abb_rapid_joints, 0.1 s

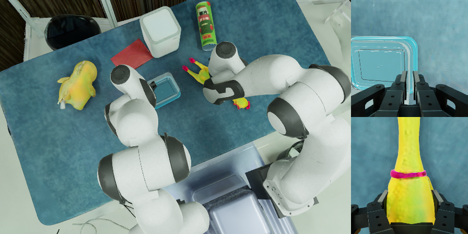R joints 16 21 -2 -138 2 160 117, 477 -137 32, 0 0 -100, -49 87 0, 50. L joints 2 17 -9 -135 -19 153 138, 510 162 77, 2 -19 -98, -12 97 -19, 8. Camera 82 196 1449, 21 -8 -97, -35 -94 0
T_ROB_R: MoveAbsJ [15.6,21.1,-2.3,-138.4,2.5,159.6,116.7], vmax, fine, tool0;
T_ROB_R: g_MoveTo 50.4;
T_ROB_L: MoveAbsJ [1.8,17.0,-9.2,-135.5,-19.0,153.3,138.3], vmax, fine, tool0;
T_ROB_L: g_MoveTo 7.6;

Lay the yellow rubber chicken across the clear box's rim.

T_ROB_R: g_MoveTo 24.7;
T_ROB_L: MoveAbsJ [1.2,17.6,-8.7,-134.8,-18.0,153.6,136.9], vmax, fine, tool0;
T_ROB_L: g_MoveTo 0.1;
